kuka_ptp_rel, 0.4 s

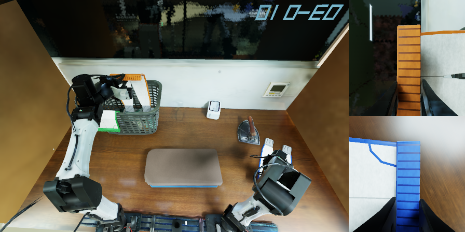R joints -46 99 50 -35 24 74, 156 -510 23, -21 -38 -90, -86 50 -1, 28. L joints 7 92 98 -9 35 91, 489 218 471, 89 -46 -5, -5 0 -100, 27. Camera -63 -19 862, 65 2 -76, 1 -100 -2

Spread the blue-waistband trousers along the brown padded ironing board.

R: PTP_REL {A1 -0.09, A2 -5.85, A3 2.62, A4 -5.33, A5 -0.87, A6 -0.48}
R: GRIP(0.0)
L: PTP_REL {A1 0.75, A2 -7.31, A3 -16.51, A4 9.27, A5 0.67, A6 0.10}
L: GRIP(0.0)
